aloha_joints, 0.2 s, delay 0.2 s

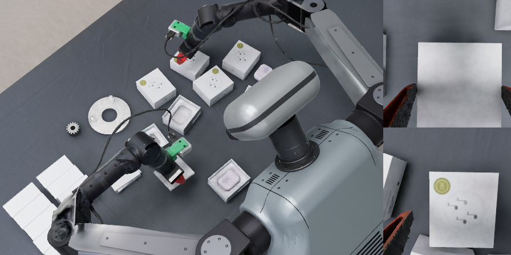R joints 29 153 -97 -25 -68 45, 593 -182 91, 32 8 -94, 25 -97 0, 91. L joints -23 141 -54 13 74 3, 310 124 86, -12 -27 -96, -99 1 13, 76. Camera -81 399 1390, 32 -28 -90, -66 -75 0
[-0.394, 2.459, -0.934, 0.223, 1.289, 0.045, 0.83, 0.509, 2.670, -1.699, -0.437, -1.191, 0.791, 0.99]

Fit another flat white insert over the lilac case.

[-0.273, 2.647, -0.708, 0.453, 1.423, -0.337, 0.38, 0.509, 2.670, -1.699, -0.437, -1.191, 0.791, 1.00]
